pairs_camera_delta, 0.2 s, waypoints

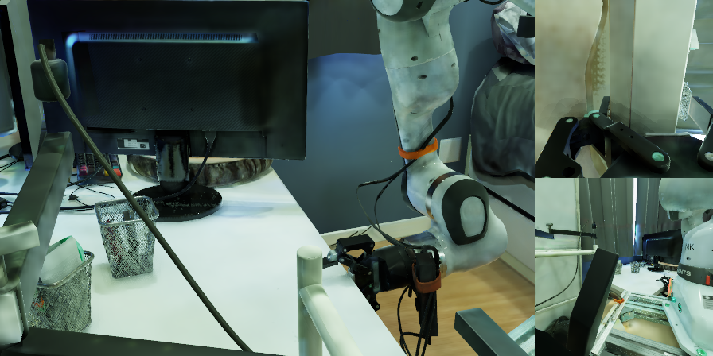R 84 186 988, -96 23 -18, -15 -90 -40, 87. Camera 514, 0 -93 -36

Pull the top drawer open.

position x=+24 y=+22 z=+15 rotation rx=+3.2 ry=+5.4 rz=-14.0 grip=+1
